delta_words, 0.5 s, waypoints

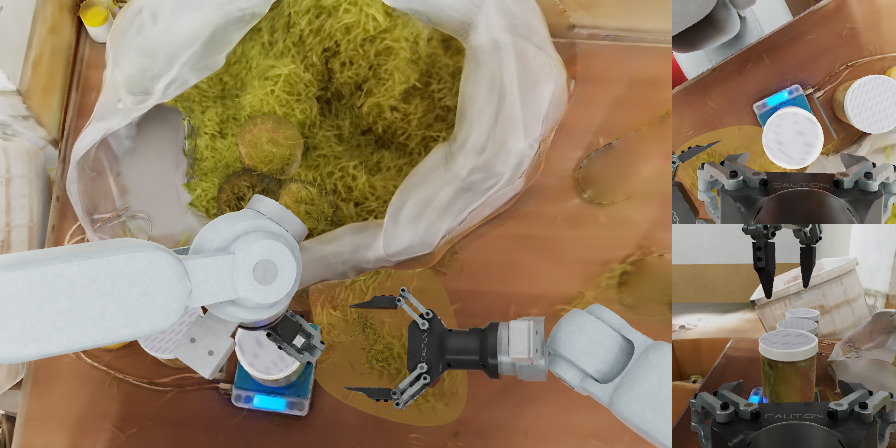R 14 1128 185, -96 28 7, 7 0 100, 101. L -79 1047 191, 0 100 0, -83 0 55, 101. Camera 1250, 0 96 29, 100 0 0

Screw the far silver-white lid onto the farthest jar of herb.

R left 1 near 1 tipleft 1 open 1 L right 0 tipaway 0 open 1
